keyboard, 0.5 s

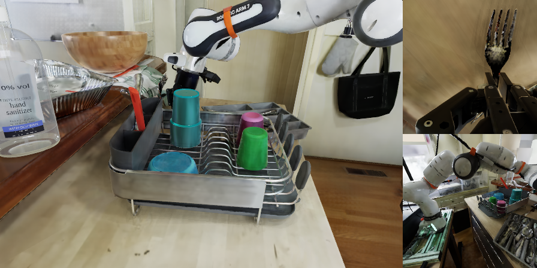R -71 358 842, -25 96 -10, 74 12 -67, 10. Camera 405, 2 44 90, 100 -4 0

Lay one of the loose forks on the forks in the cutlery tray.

> d118 r24 s12 k2 e13 x10
